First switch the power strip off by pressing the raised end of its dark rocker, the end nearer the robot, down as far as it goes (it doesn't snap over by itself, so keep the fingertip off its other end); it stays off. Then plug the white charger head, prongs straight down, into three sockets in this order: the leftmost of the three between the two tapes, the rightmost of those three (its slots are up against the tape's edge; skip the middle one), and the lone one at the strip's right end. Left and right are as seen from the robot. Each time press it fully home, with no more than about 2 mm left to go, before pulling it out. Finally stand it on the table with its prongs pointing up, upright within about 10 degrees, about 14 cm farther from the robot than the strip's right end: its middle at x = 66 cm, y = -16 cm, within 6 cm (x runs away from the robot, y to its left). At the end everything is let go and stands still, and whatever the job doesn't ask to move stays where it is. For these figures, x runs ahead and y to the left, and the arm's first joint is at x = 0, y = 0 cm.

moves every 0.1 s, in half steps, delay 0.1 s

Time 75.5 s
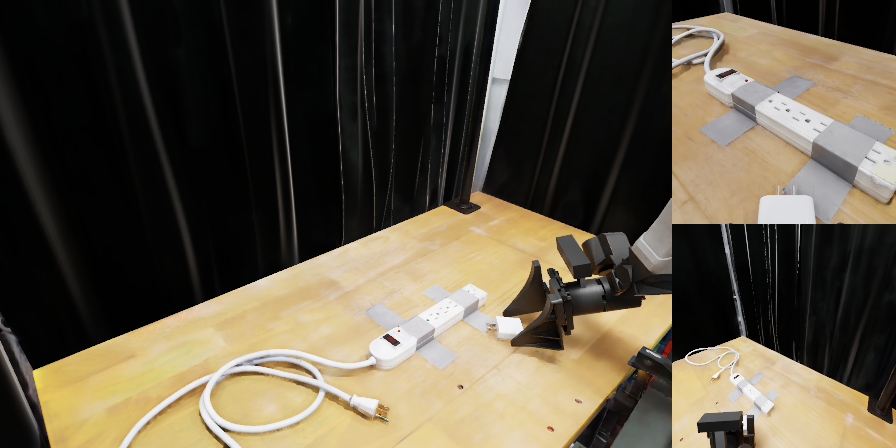C529 R578633398407534515516501599073

R495492489494498471500
R496480511505498456500
R492480520511498448500
R494480530517496445500
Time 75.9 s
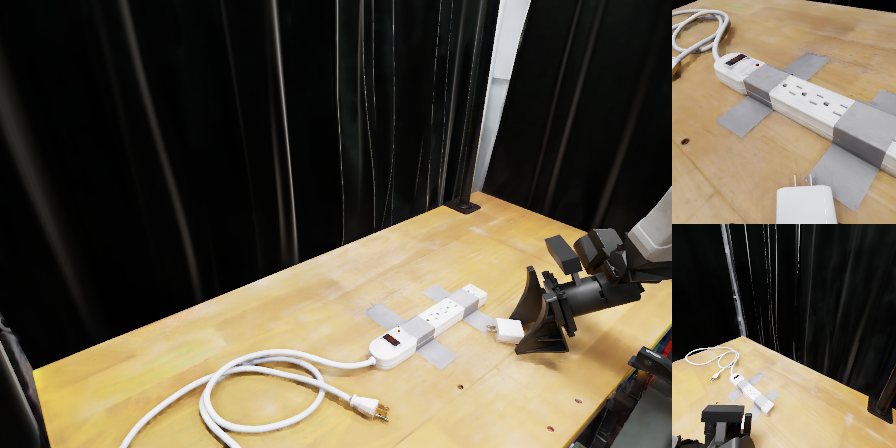C529 R577634393412548508516512598072

R501480531514498444500
R504482530514498442500
R506480529512498442500
R506480529512498444500
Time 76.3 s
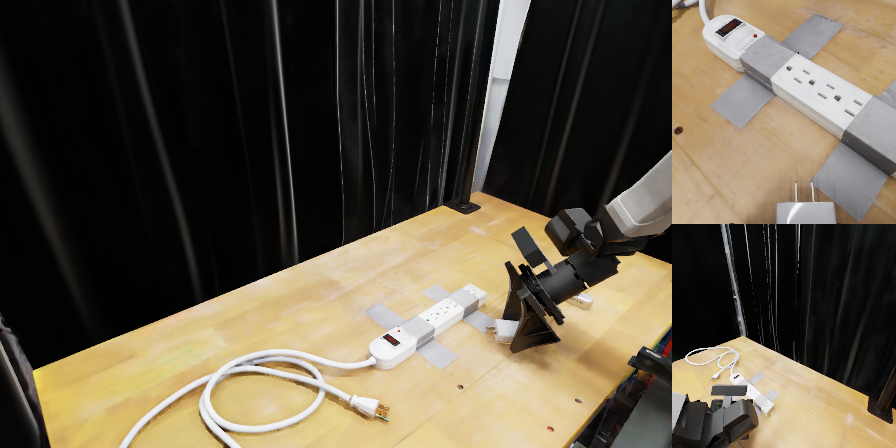C529 R575634393429570504516510598072

R506478529512498444500
R508478529512498444500
R508480527510500444500
R511486524506500445500
